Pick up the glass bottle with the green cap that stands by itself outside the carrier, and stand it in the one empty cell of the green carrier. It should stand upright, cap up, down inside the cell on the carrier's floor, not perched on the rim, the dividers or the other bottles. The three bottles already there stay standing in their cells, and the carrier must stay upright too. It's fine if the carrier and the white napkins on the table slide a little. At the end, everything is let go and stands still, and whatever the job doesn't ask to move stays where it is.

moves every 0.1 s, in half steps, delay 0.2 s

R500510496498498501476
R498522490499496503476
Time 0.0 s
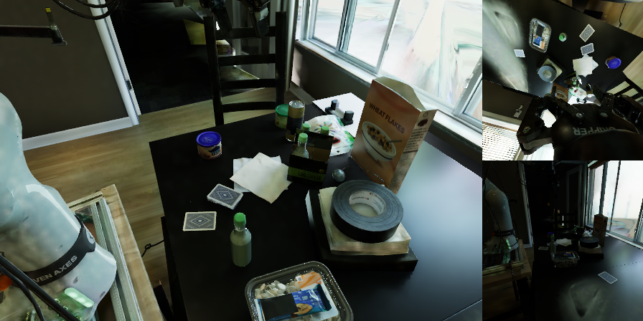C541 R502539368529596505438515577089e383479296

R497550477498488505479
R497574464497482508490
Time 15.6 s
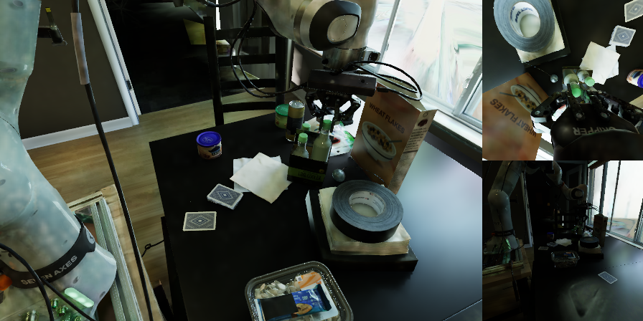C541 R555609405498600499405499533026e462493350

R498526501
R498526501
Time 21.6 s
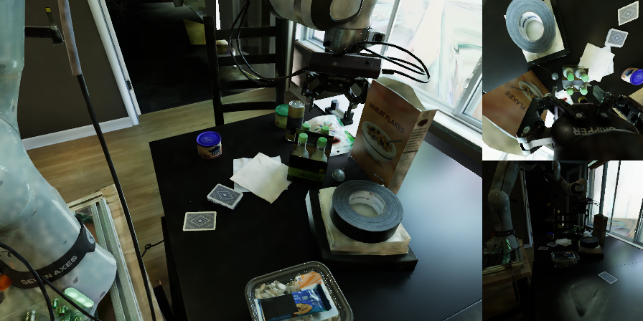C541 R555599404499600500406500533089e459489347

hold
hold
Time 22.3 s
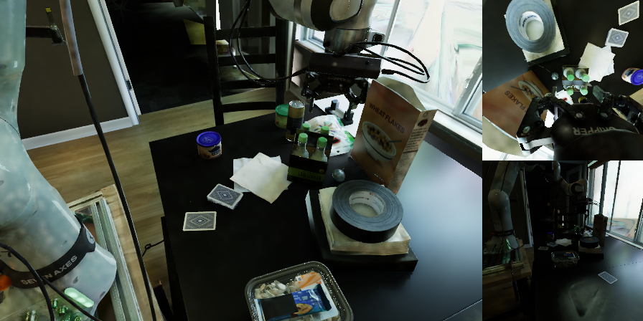C541 R555599404500600500405500533089e459489347

hold
hold
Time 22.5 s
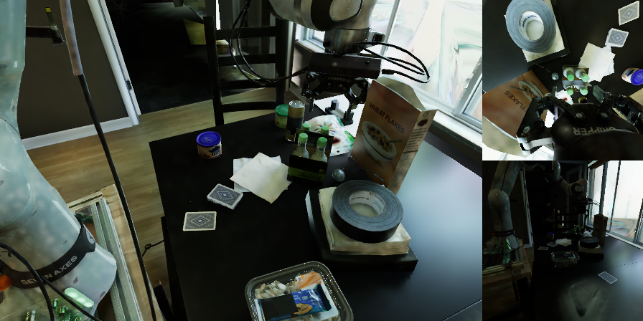C541 R555599404500600500405500533089e459489347

hold
hold
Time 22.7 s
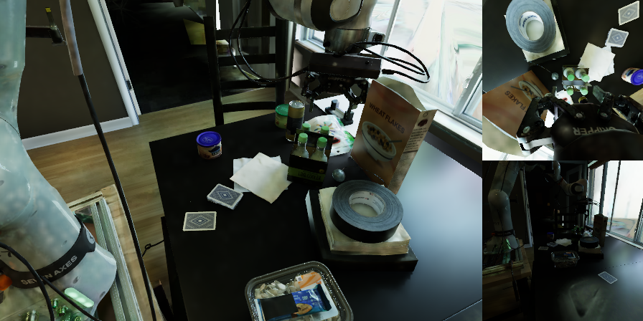C541 R555599404500600500405500533089e459489347

hold
hold
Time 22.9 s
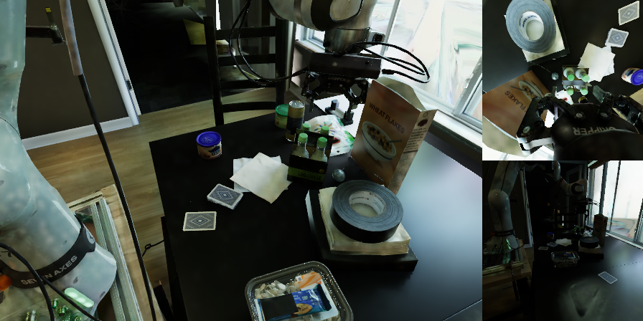C541 R555599404500600500405500533089e459489347

hold
hold
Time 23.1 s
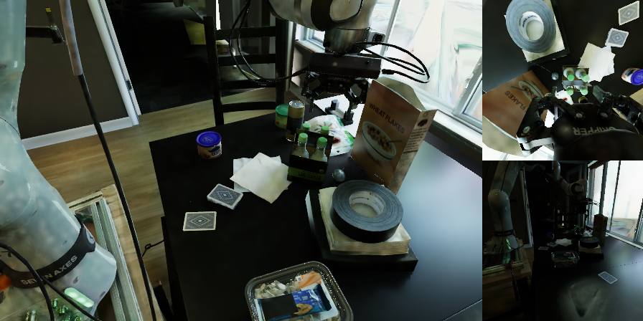C541 R555599404500600500405500533089e459489347

hold
hold
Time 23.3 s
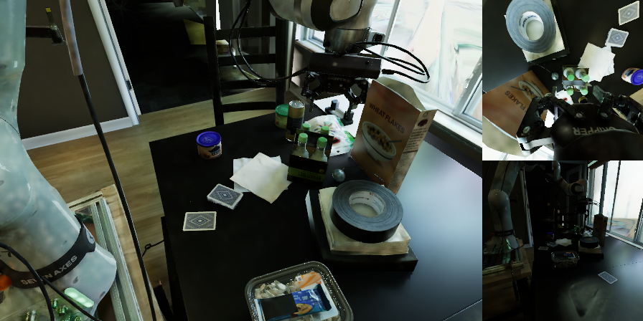C541 R555599404500600500405500533089e459489347

done
